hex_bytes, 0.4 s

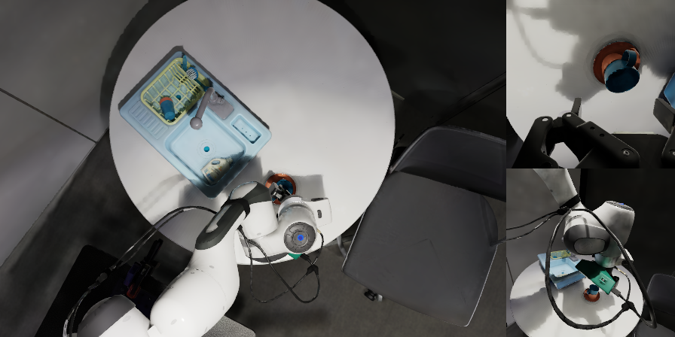R 110 1345 82, 3 95 31, -82 -16 55, 84. Camera 1480, 0 99 12, 100 0 0

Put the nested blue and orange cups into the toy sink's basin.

8667C59C180080080082E
